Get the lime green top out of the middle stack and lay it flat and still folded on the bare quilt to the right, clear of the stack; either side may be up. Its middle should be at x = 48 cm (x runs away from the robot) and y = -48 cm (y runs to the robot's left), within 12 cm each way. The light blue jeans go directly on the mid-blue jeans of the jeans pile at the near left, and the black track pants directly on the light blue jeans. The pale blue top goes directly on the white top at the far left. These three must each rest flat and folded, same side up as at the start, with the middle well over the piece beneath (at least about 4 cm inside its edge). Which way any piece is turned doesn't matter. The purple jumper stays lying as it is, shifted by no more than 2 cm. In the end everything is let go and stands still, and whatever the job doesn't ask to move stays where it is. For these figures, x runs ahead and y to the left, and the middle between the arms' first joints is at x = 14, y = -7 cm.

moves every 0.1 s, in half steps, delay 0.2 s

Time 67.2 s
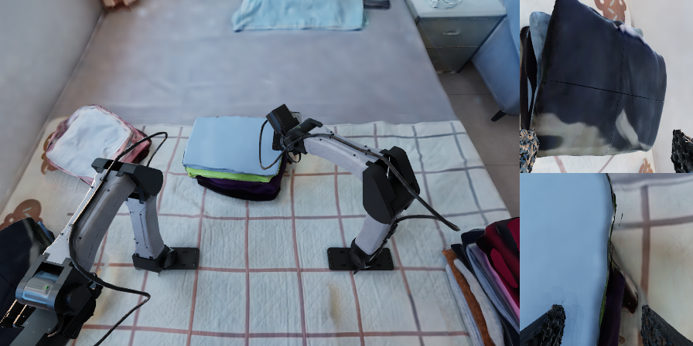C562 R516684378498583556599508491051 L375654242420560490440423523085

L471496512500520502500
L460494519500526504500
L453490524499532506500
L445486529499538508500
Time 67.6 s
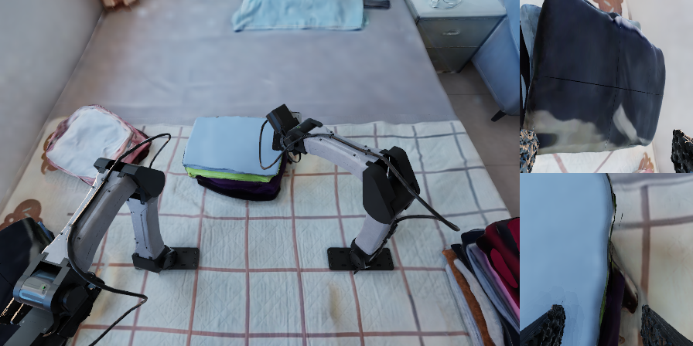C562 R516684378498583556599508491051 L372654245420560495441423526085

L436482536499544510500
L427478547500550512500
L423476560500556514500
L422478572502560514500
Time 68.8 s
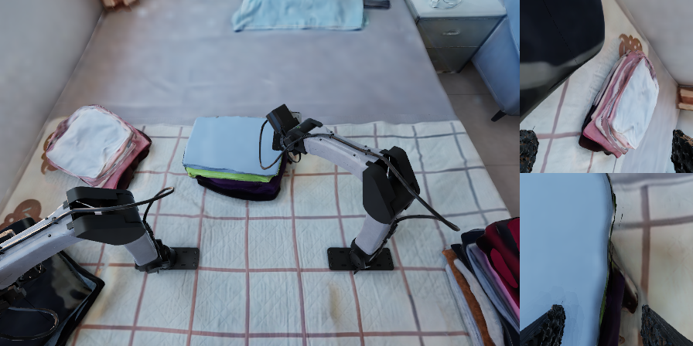C562 R516684378498583556599508491051 L343656285449554567482417553085

L496498676517574510500
L512500678519574508500
L528502678521574505500
L546506678521574503500
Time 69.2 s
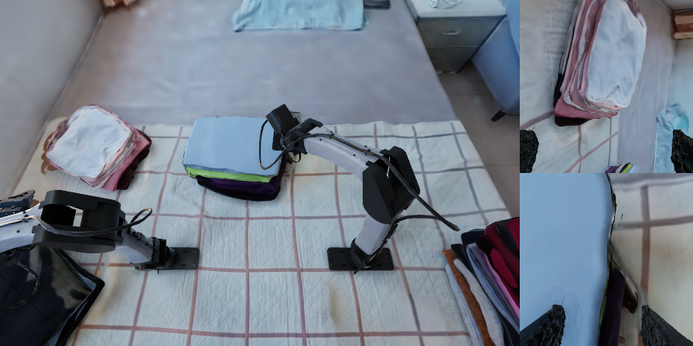C562 R516684378498583556599508491051 L342659317486549586507414550085

L566510675522572501500
L586510669522570499500
L600512657522568495500
L609514648519566494500
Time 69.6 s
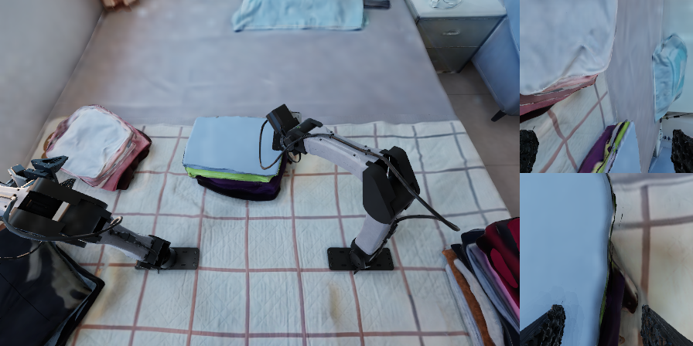C562 R516684378498583556599508491051 L353663346523544587524411538085

L617516632519562492500
L628518619519558492500
L632518604517556490500
L630516591517552488500
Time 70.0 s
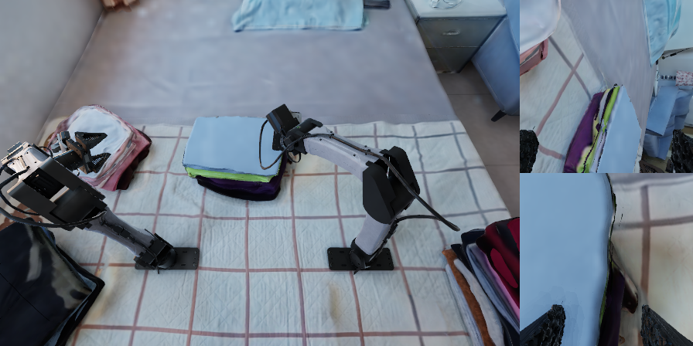C562 R516684378498583556599508491051 L374668369554538575533409523085

L627518577515548488500
L621518561512544486500
L613516550512540486500
L602512542510534487500
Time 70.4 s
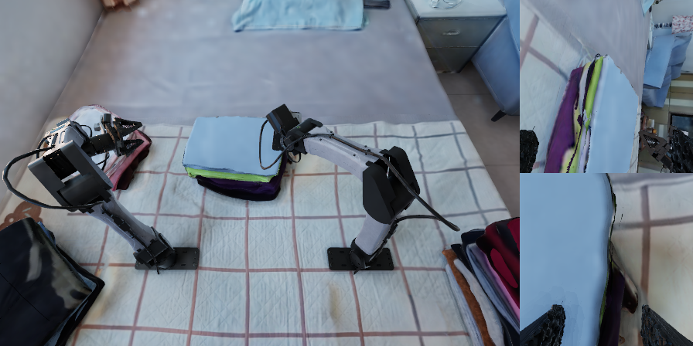C562 R516684378498583556599508491051 L394672381572535560535407512085

L589510531508528487500
L572508525509524489500
L553506522507518489500
L532504516507512489500
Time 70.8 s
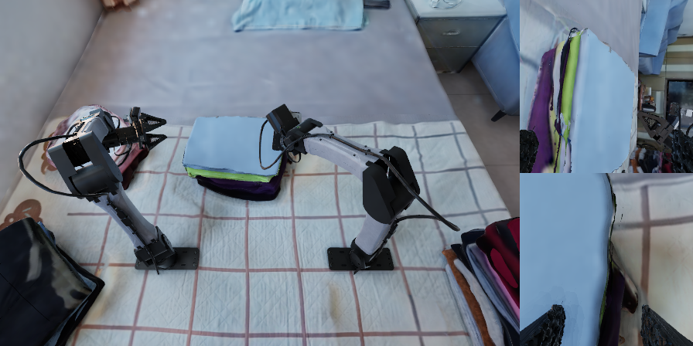C562 R516684378498583556599508491051 L411675386583531545534406503085

L515500510505506489500
L505498509505504489500
L503498508505502491500
L503498508503502492500
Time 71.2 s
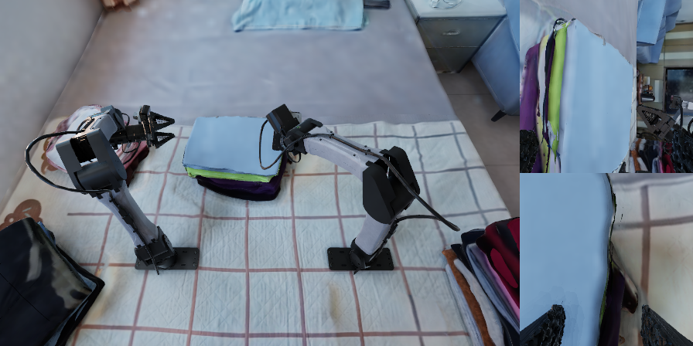C562 R516684378498583556599508491051 L416676388586530541533406500085

L503500506503502492500
L503500506501502492500
L502500504501502494500
L502496500
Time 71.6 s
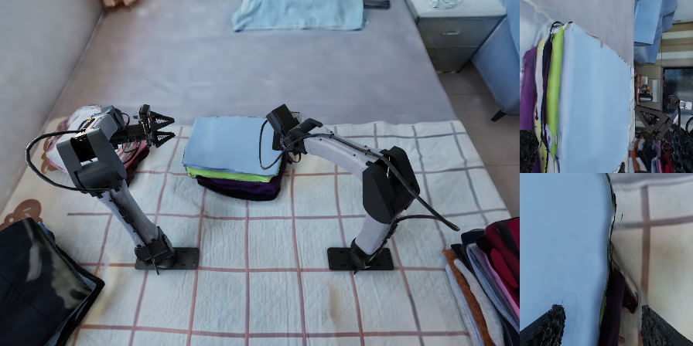C562 R516684378498583556599508491051 L416676389587527541530405499085

L504496498
L503498496
L501500496
L501500496
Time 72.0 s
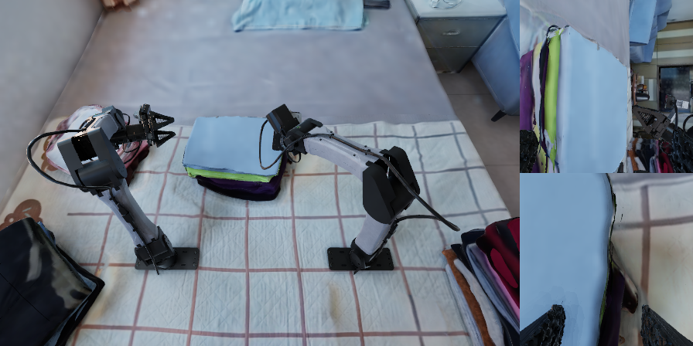C562 R516684378498583556599508491051 L416676389588525541529404497085

hold
hold
hold
hold
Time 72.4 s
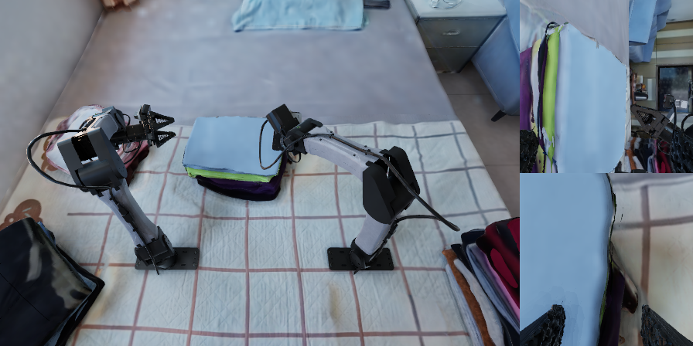C562 R516684378498583556599508491051 L417676389588525541529404498085

hold
R496504500500502500500
R490506499500504500500
R490508499500506500500
R488512500502506500500
R488510500502506500500
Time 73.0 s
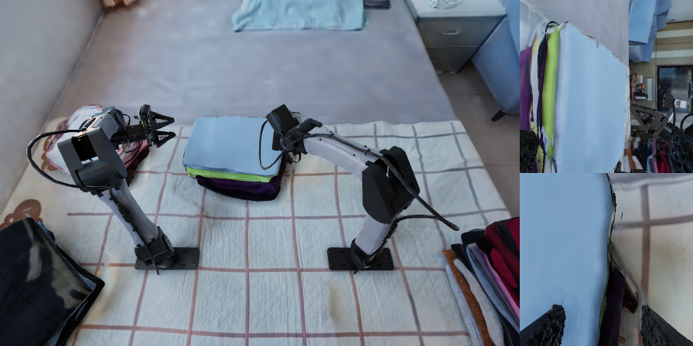C562 R516685378498583556599508491051 L417676389588525541528404498085

R492508503504506498500
R497510504504506498500
R499512506504506498500
R501512506506504497500
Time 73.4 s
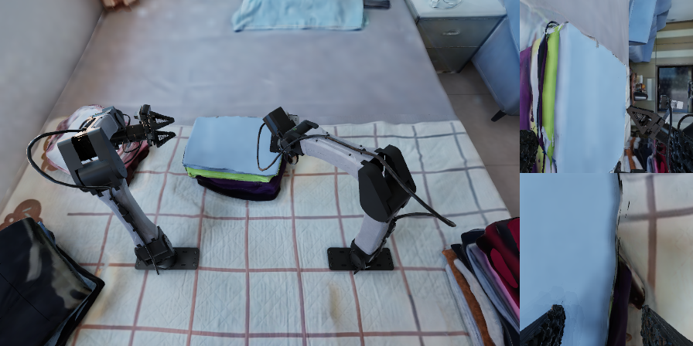C562 R514687377498584555599509490051 L417676389588525541528404498085

R503516506506504497500
R504522501503504496500
R508528499501504494500
R508532497501504494500
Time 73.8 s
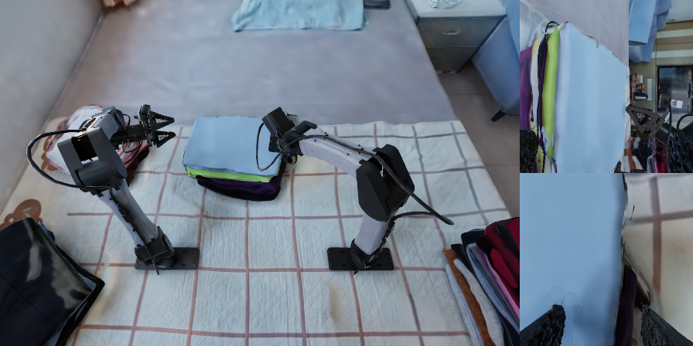C562 R513687378497583556599510489051 L417676389588525541528404498085

R510534497501504494500
R509532495501504494500
R500500500500500500500
R500500500
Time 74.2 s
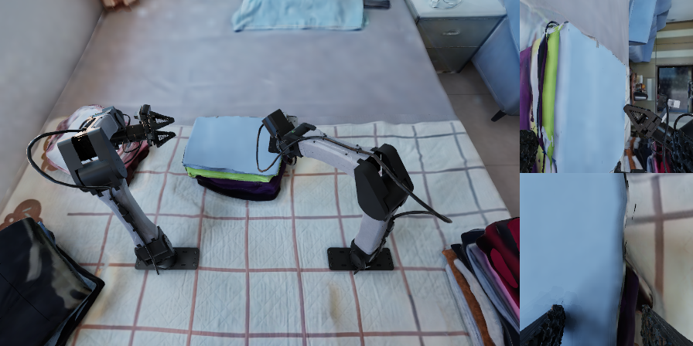C562 R513689378497582557599511489051 L417676389588525541528404498085

hold
hold
R486500502 L504524501
R470500504 L508548501
R458504503 L514568500
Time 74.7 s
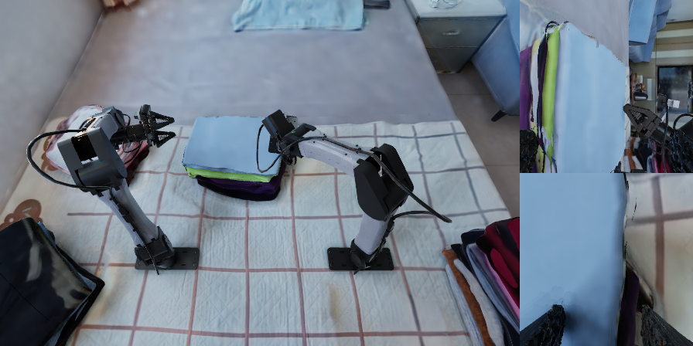C562 R513689379497582557599511489051 L417676389588525541529404498085

R455508498 L518584498
R457506495 L522572499
R453506496 L524556501
R455506496 L516534502
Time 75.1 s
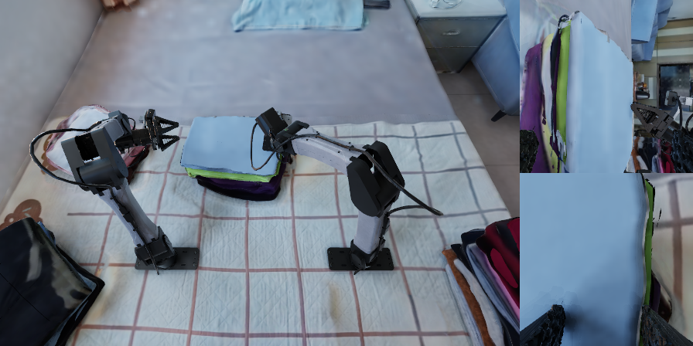C562 R507689381496582557599512490051 L419683388588525540529404497085

R457506497 L506520503
R461506497 L498510502
R465506496 L498510498
R473506495 L500510496
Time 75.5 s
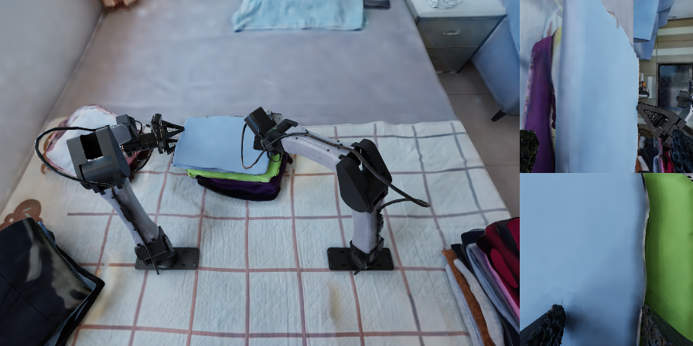C562 R499689381495582557599513490051 L422687389588525540528404498085

R485508494 L499510494
R489508493 L500506496
R487506494
R481506494 L498496500
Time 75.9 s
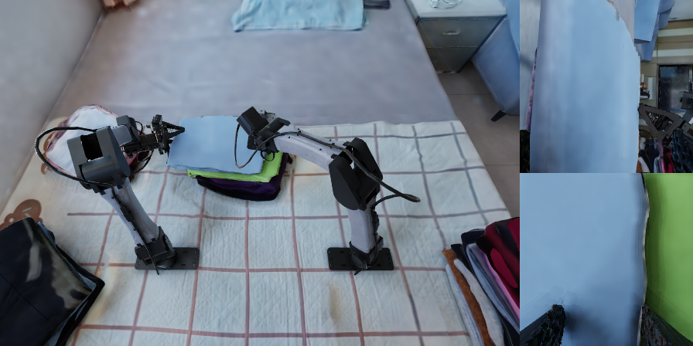C562 R495689382495582557599513490051 L422688388588525540528404499085

R479506495 L498494500
R481508494 L500494498
R489508495 L500494498
R493508495 L500494498
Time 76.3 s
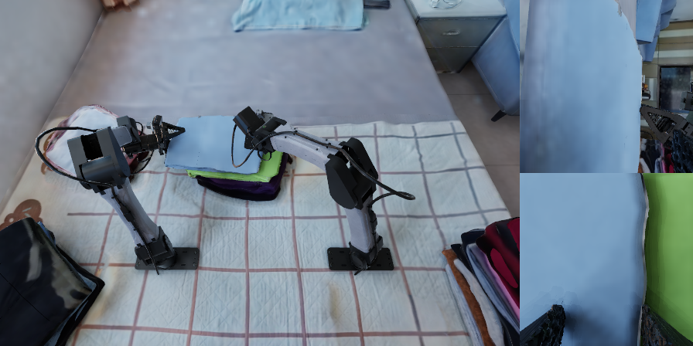C562 R493689382495582557599513490051 L422689388588526540528404500085

R497508494 L500492500502500500460
R497506492 L500494500502500500460
R497508492 L502494500500500500460
R495508493 L506494499500502498460
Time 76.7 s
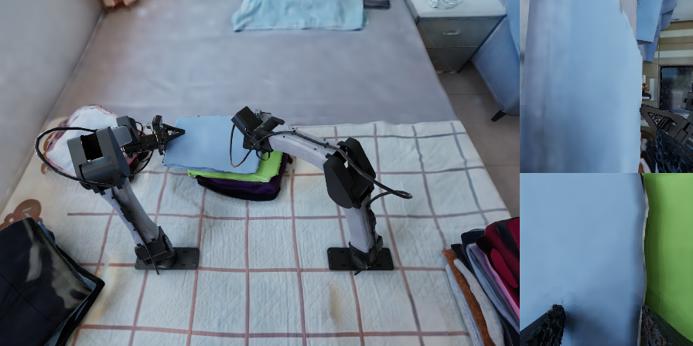C562 R492689382496582557599512489051 L422689388588526541529404500056

R493506493 L506496497500502498464
R487508494 L510496499500504496484
R487506494 L506516499496502502492
R487506494 L506518499496502502493
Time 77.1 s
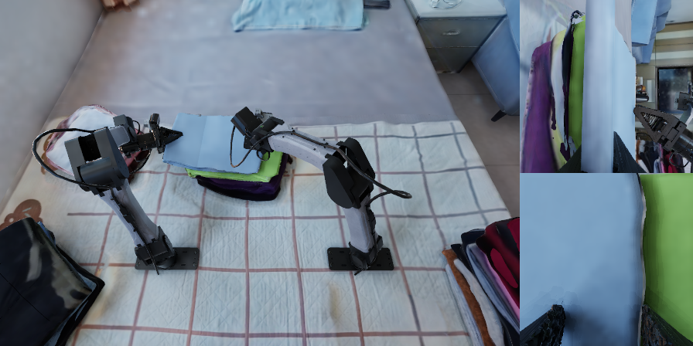C562 R493689382499582558599509488051 L421686389588524542527404497008

R489506493 L506516499496502502494
R489504493 L506516499
R489504495 L506516499
R489504495 L506516499
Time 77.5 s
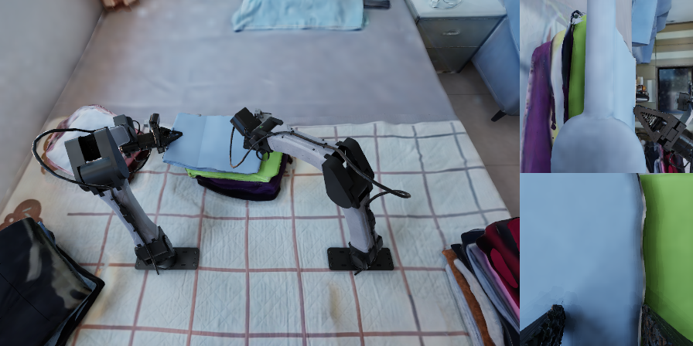C562 R493689382500582558599509488051 L421686389588524542528404497008

R491504495 L504516500
R491504495 L504516500
R491504495 L504514500
R491504495 L504514500
R491504495 L506516499
R491504495 L504516500
R491504495 L504516500
R491504495 L504516500
R491504495 L504516500
R491504495 L504516500
R507484493 L508482499
R523464491 L512450499496502499494
R551458488 L516422498496502497494
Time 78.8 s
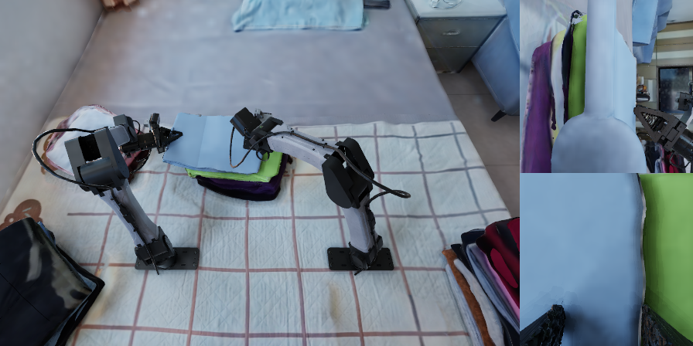C562 R493689382500582558599509487051 L421686389588524542528404497008

R579452484 L522398497497502494494
R587452483 L522396495501500490494
R594452492 L516384496500498488494
R603452505508502499500 L510378497500494486494
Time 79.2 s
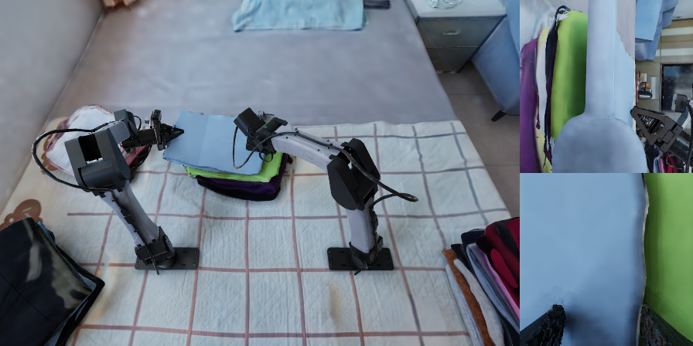C562 R496688379497584555599510489051 L424681389588527539530405499008

R616456508510504499500 L512370497500494486494
R594456510510504499500 L508386499502496488494
R588452511512502499500 L512384500506496487494
R590456509512502499500 L518384500504496485494
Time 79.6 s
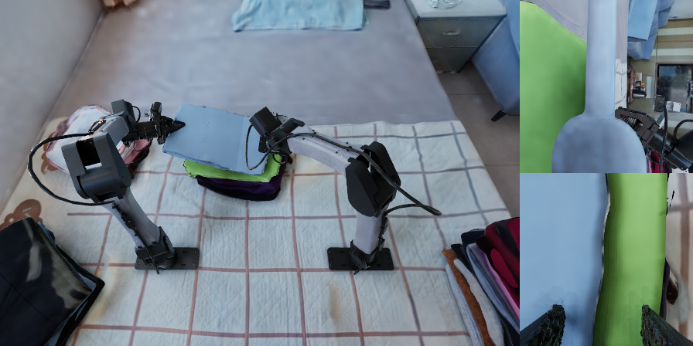C562 R506687377496585553599511489051 L428670388588527539528404501008

R607460501510502497500 L524374495504496485494
R595460504510504497500 L518388496508498487494
R567460508512502497500 L520386498509498489494
R543466509512500497500 L522384499509498489494
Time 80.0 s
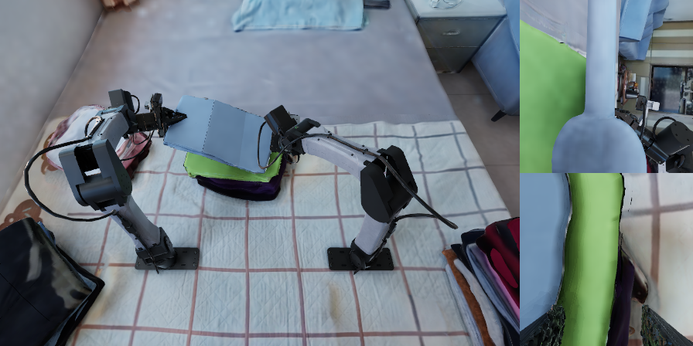C562 R516685376496585553599512489051 L433660387589525538526403504008

R537472505510500497500 L528370499511498489494
R539472505510502497500 L522378497515498490494
R539472505510504497500 L520372499515494490494
R533472506508504497500 L521370503515488490494
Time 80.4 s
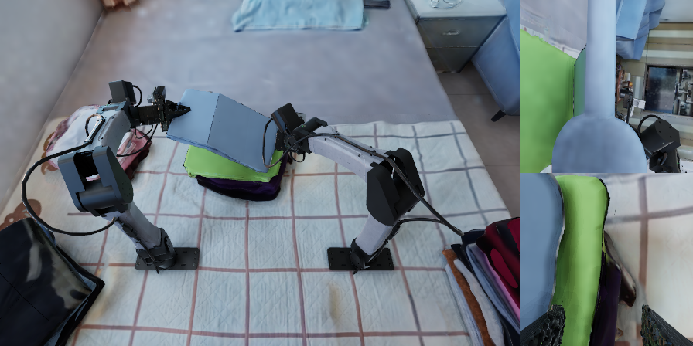C562 R518684377495584554599512490051 L439651387589524538524403506008

R525476509508504497500 L525362505515486490494
R517488506504504498500 L517372504519488492494
R510498503 L505368509519482492494
R508502501 L498360516519474492494
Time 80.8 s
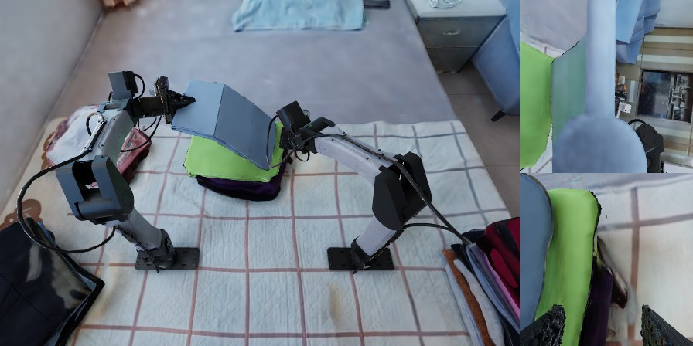C562 R521681377495583556599513491051 L445641387588523540522403509008

R506502501 L494366517519474492494
R504502500 L472370520523466493494
L447380525526456495494
L423392532524446497494
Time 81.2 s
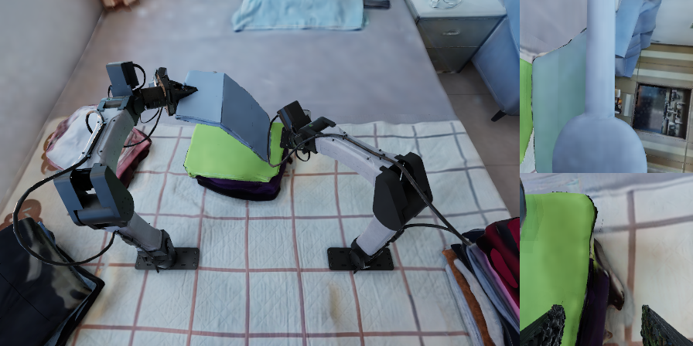C562 R522680377496582557599512490051 L448633390584524548520403513008

L410396535526442499494
L396400535526438499494
L389404534526438499494
L387404528528438499494
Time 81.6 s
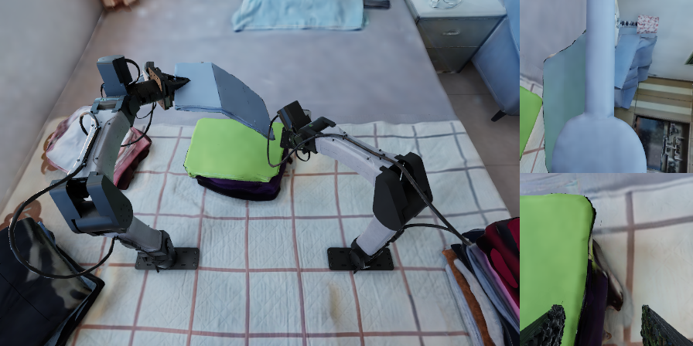C562 R522680377497582557599511490051 L441628395571526565519403518007

L384402523528438500494
L379400519530436500494
L377398515530436500494
L372398512532436500494
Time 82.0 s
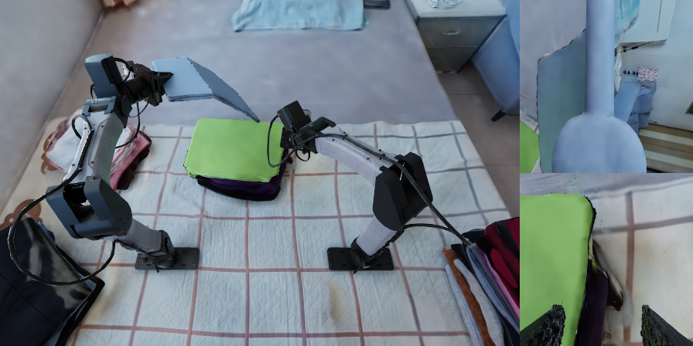C562 R522680377497582557599511490051 L426627400546530583516405525007

L370396508532436502494
L400394503534452502494
L399390499536452501494
L395386497538450501494
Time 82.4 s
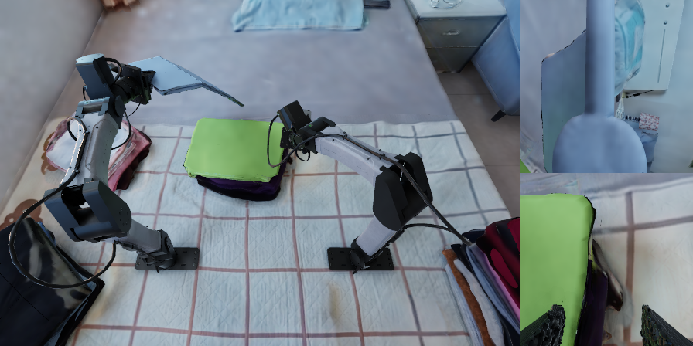C562 R522680377497582557599511490051 L413628403525533591513406531007

L411384495538460501494
L429382493540468501494
L421380494541464503494
L403380494541456505494
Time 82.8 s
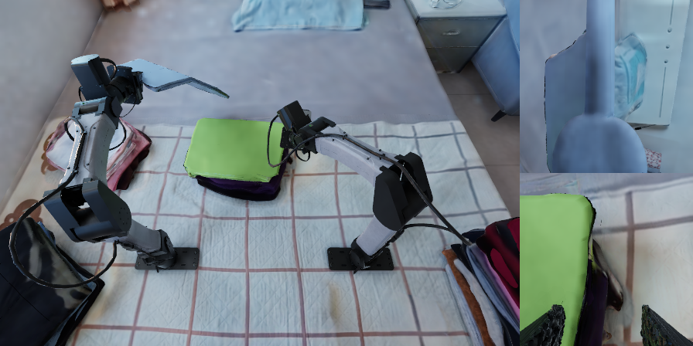C562 R522680377497582557599511490051 L403629404507535593509406534007

L412378493541462505494
L425378493543468503494
L417378494543464505494
L399378495543456505494
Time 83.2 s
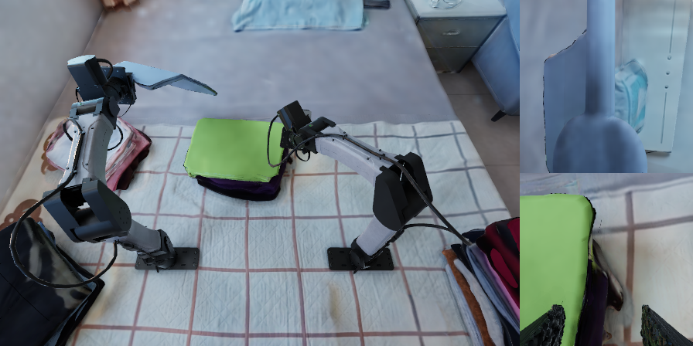C562 R522680377497582557599512489051 L394629403492536593507407536007

L409380495543460505494
L421382498543468505494
R485502494502490488500 L415392497541464505494
R468504488507480475500 L395396495539456505494
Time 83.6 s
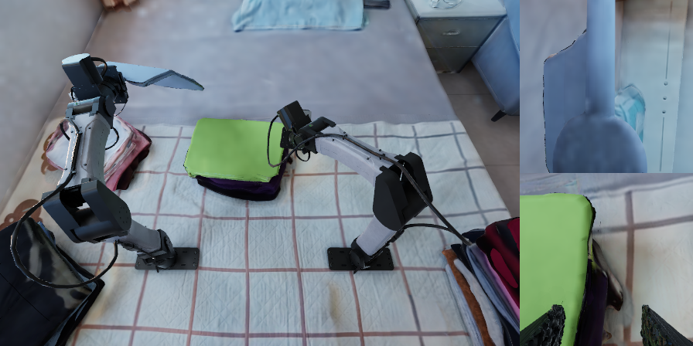C562 R522680377497582557599511489051 L387628402480534592504407536007

R468504490507480475500 L397396497539458505494
R458506487508474469500 L388396492539452505494
R461510491509472463500 L385398486541448507494
R467512496508476465500 L400396486541454507494
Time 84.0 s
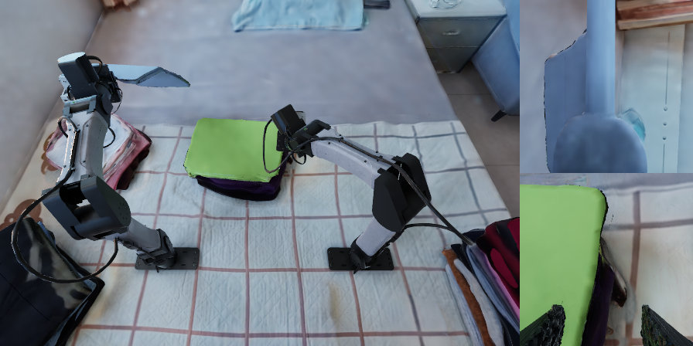C562 R519680375498581559600506496051 L378628402466534588501407537007

R461508493509474463507 L391400481539450507494
R457500495513472460507 L382400478541446509494
R464494499512476466500 L399398480541454509494
R457492495514474464500 L392406471539450509494
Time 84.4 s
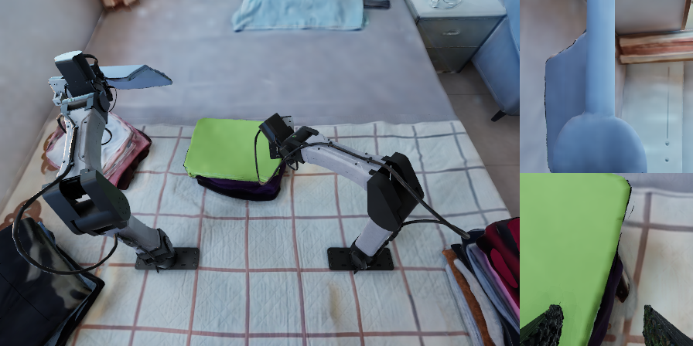C562 R514682372503579561599491508055 L367628401450533580497407537007

R455492494515472460500 L387406468539446509494
R461494497512476466500 L404404472541454509494
R454494490514474464505 L397412465540448511494
R456492485515472460505 L392420459540444511494
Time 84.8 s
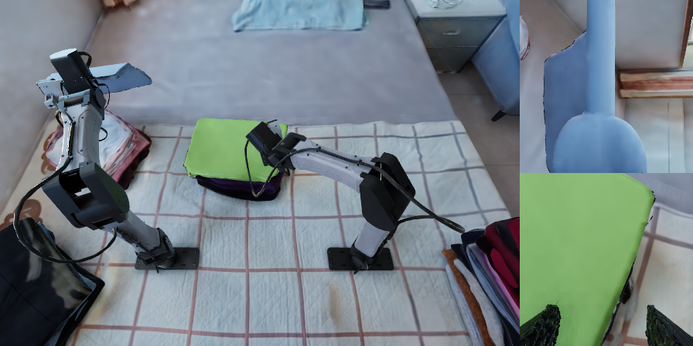C562 R506681368506574567594473522057 L354628398433532567492407536007

R463492493514478466500 L409416465540454511494
R454492486516476464500 L408426457540450513494
R454490484517474460500 L411430449540444513494
R451488480519474459506 L428452440540450513494
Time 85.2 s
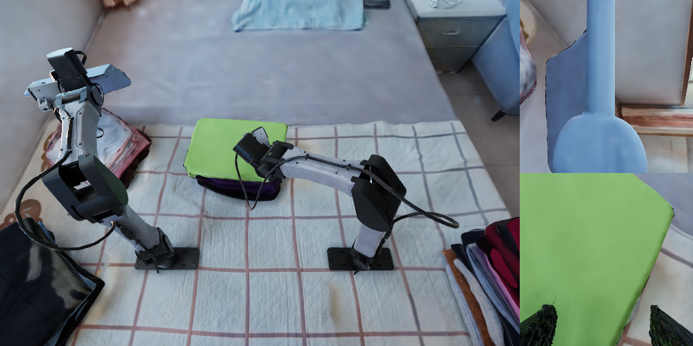C562 R501681365507570571587461530062 L346629396422531555489407536007

R451488476519474459506 L443474433538456511494
R457488479517476462500 L460492424535464510494
R473490491514484470500 L469472433535472510494
R472490489514486470500 L477452430542474513494
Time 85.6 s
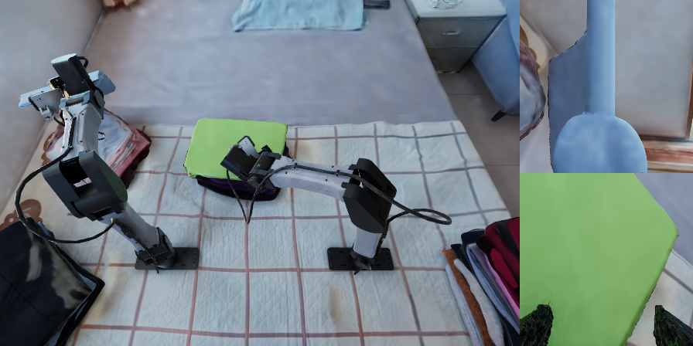C562 R494680360508564577575446538067 L341636390414530540485408536007

R468490486516484470500 L483442430546476516494
R459490477518480467500 L490462421544474515494
R466492482515484472500 L486454437542476513494
R464490482515484472505 L489462445540480513494
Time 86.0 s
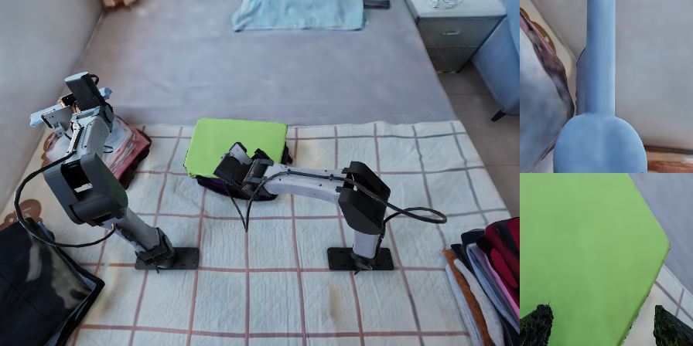C562 R490679356508558581565436540067 L342646383412532535482409537007

R464488482517484472505 L495472446538482511494
R458488473520482467500 L502490439535484510494
R465490478517486472500 L496472452536484512494
R465490476517486474500 L497476460538486511494
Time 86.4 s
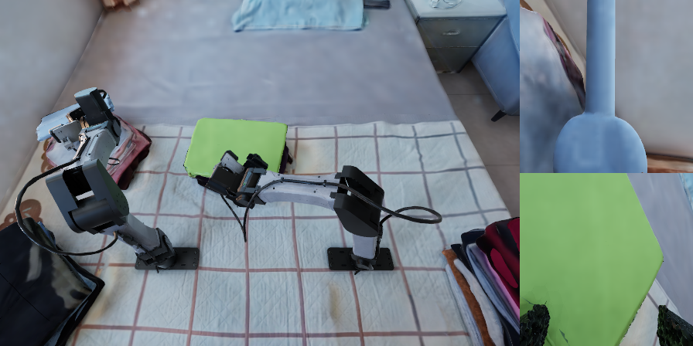C562 R486677352507553585554427541071 L344655376411532532480409536007

R467486476519486471500 L497482462538486511494
R462486469520482469500 L503502457533486510494
R465488474519486471500 L496486466533486508494
R464488470519486471506 L492488471533486508494
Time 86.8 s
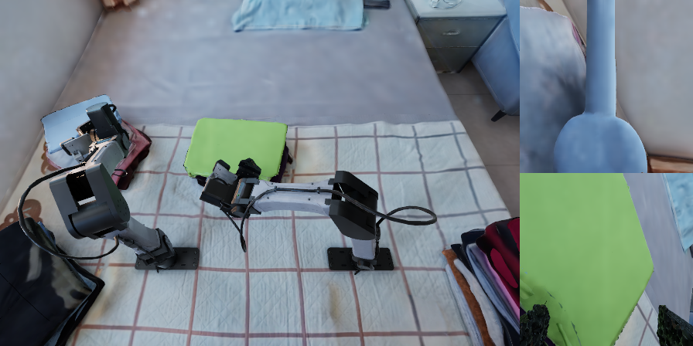C562 R481676346504546589541418540071 L348665370410533530480409537007

R462486467523486471506 L493494473533488508494
R459484459524482469500 L496514468531488508494
R453484445530478462500 L495528472527488507494
R450484438533476460500 L490530481527488507494
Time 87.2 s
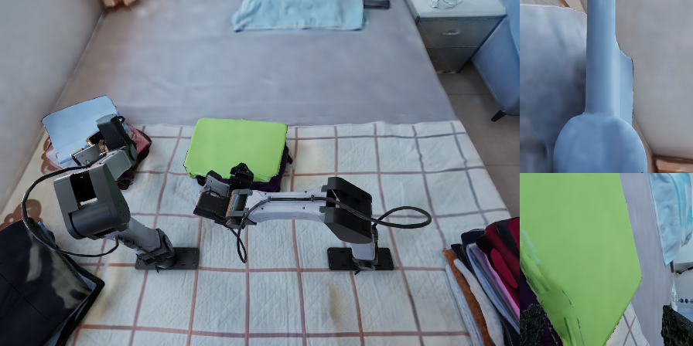C562 R477675341502540592531412537077 L350672367411533530479409536007

R454516451527482460500 L486542486525488505494
R462548469521490461500 L486556486521488503494
R477546491514498470500 L486536486517490504494
R484526500510500483500 L486522484510490503494
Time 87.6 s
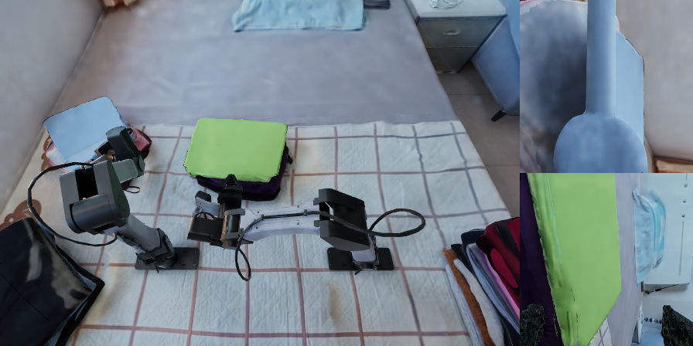C562 R470674331495530595511405530077 L351681365410531531479407531007

R488496503509500493500 L484512484504492500514
R490486503509502495500 L482506486502492500514
R490488501508502497500 L486502482500492498532
R488490501508502497500 L489488479504492500522
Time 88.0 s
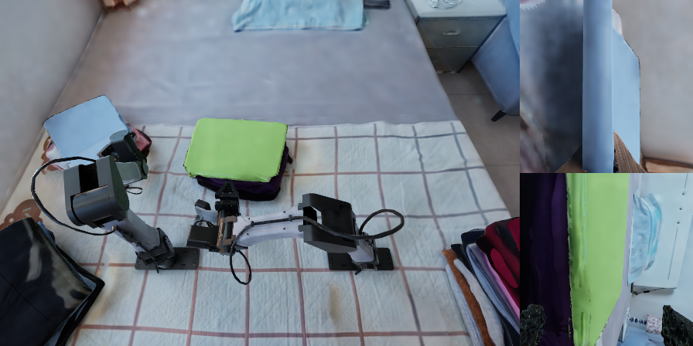C562 R469680331497528596501404528077 L351684366409529531480406528019

R494498503505500495500 L507474459506492499529
R500508502503500494500 L527466438506492499519
R502510500501500494500 L525474438504492498510
R502510500 L526474432504490498520
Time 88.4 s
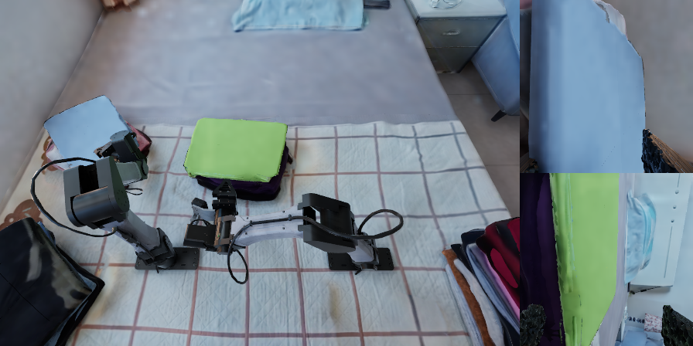C562 R468678331497525597503403525077 L353683364410530531479407529054

R502508500 L526468430506488497519
L520472437508488499510
L508448451510486501489
L497438462508486499489
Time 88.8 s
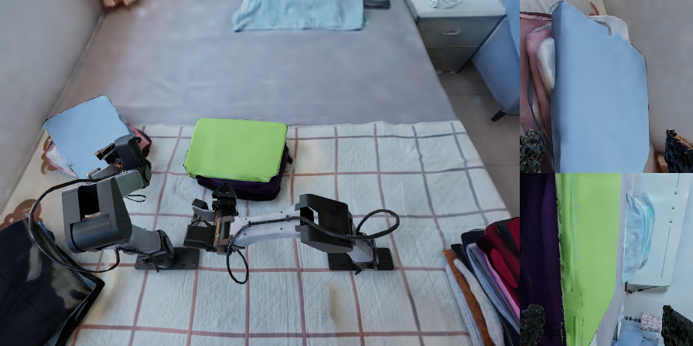C562 R468679331498525597501403525077 L360680357411532532479408533077

L494424468508488499493
L489424479514488502500
L488428483514488502484
L488442483512488500484
